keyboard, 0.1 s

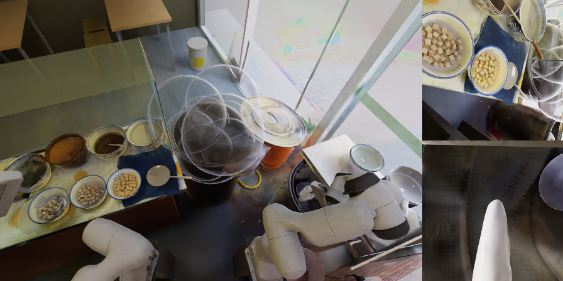R 624 1251 478, -38 73 57, 53 67 -51, 12. L -685 806 300, 58 74 34, 57 -67 49, 11. Camera 1219, 1 83 56, 100 -1 0

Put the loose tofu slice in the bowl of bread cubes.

R> a1 r15 w1 j1 L> z2
